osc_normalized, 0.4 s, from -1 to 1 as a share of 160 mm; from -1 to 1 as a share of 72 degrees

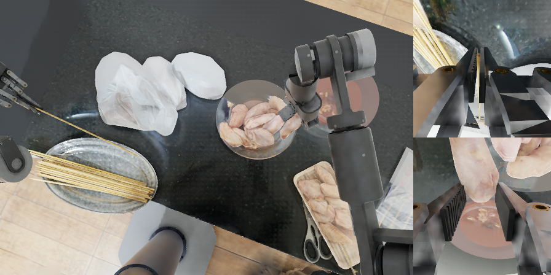R 634 -255 95, 10 -28 -96, 65 75 -15, 31. L 408 397 110, -17 -50 -85, 98 -7 -16, 3. Camera 371 -88 832, 16 6 -99, 35 -94 0

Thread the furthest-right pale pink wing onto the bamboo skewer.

[0.000, 0.000, 0.000, 0.000, 0.000, 0.000, 0.49, -0.002, 0.000, 0.002, 0.000, 0.000, 0.000, 1.00]
